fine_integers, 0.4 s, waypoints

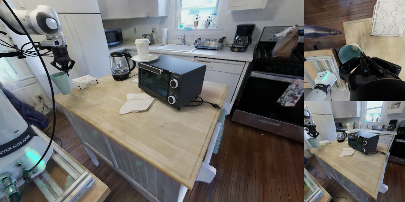R 368 301 159, -12 2 -99, 98 -17 -12, 3. Camera 12 -556 420, 71 45 -54, 51 -86 -5
36837,30110,15950,-23313,-19614,1184,343

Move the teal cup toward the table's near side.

36784,19800,16390,-23984,-18614,1197,1
